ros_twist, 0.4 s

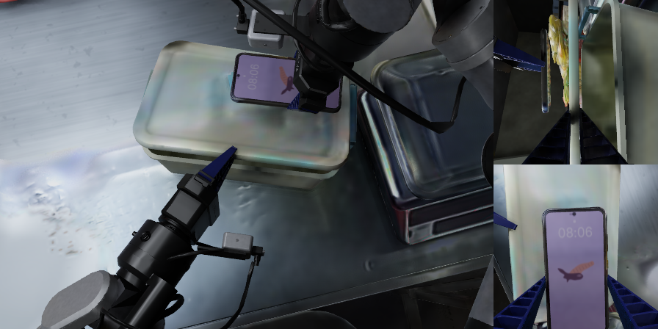R 455 -162 280, 10 32 -94, 94 -35 -2, 81. L 379 -49 228, 65 -74 -17, -18 6 -98, 12. Camera 176 -25 914, 26 -6 -96, -22 -97 0

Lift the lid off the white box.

right_twist: {linear: {x: 0.000, y: 0.000, z: 0.000}, angular: {x: 0.00, y: 0.00, z: 0.00}}
right_gripper: {position: 0.071}
left_twist: {linear: {x: 0.001, y: 0.000, z: -0.001}, angular: {x: 0.00, y: 0.00, z: 0.00}}
left_gripper: {position: 0.000}
